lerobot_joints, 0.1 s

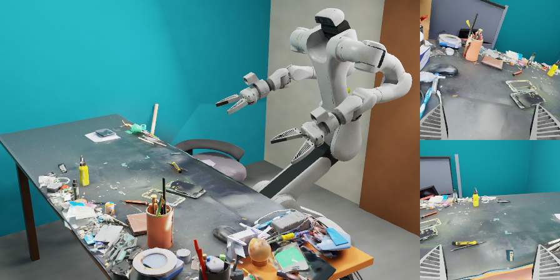R joints -144 3 9 -167 5 -24 6, 215 -260 224, 94 0 -35, 0 -100 1, 119. L joints 142 -18 -10 -167 -16 32 -12, 206 258 195, 92 -1 -40, 13 -94 31, 119. Base. Camera 1092 1639 830, -37 -86 -34, -92 39 0
{"right_j1.pos": -144.1, "right_j2.pos": 3.1, "right_j3.pos": 9.1, "right_j4.pos": -167.3, "right_j5.pos": 5.4, "right_j6.pos": -23.7, "right_j7.pos": 5.6, "right_grip.pos": 99, "left_j1.pos": 141.9, "left_j2.pos": -17.8, "left_j3.pos": -9.6, "left_j4.pos": -166.6, "left_j5.pos": -16.4, "left_j6.pos": 31.8, "left_j7.pos": -11.9, "left_grip.pos": 99, "forward.pos": 0.0, "left.pos": 0.0, "turn_left.pos": 0.0}

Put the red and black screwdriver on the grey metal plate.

{"right_j1.pos": -144.1, "right_j2.pos": 3.1, "right_j3.pos": 9.1, "right_j4.pos": -167.3, "right_j5.pos": 5.4, "right_j6.pos": -23.7, "right_j7.pos": 5.6, "right_grip.pos": 99, "left_j1.pos": 141.9, "left_j2.pos": -17.8, "left_j3.pos": -9.6, "left_j4.pos": -166.6, "left_j5.pos": -16.4, "left_j6.pos": 31.8, "left_j7.pos": -11.9, "left_grip.pos": 99, "forward.pos": 10.0, "left.pos": -0.1, "turn_left.pos": 0.4}
